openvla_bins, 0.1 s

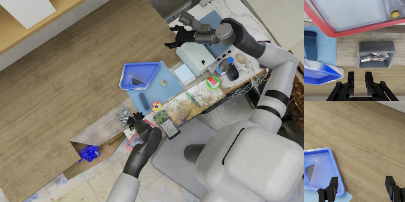R 81 -290 1021, -78 -15 60, 32 -93 18, 72. L -94 76 1110, -32 -23 92, -80 59 -13, 18. Camera 1173, 1 -19 -98

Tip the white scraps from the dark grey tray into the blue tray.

128 128 128 128 128 128 255 126 127 136 128 128 128 61
